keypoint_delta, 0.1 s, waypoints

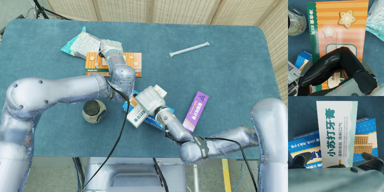R 41 740 226, 0 100 0, -74 0 67, 96, tips -12 75 130, -25 160 133, -25 77 86, -40 78 73, -56 70 69. L -97 673 382, -1 99 -14, -1 14 99, 87, tips 11 74 130, 25 150 141, 32 71 98, 44 75 81, 57 70 67. Camera 822, 4 94 34, 100 -4 0

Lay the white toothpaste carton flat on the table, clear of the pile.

R501499501469501528529500472t504515491i501481504 L500500500500495457500507543t500499501
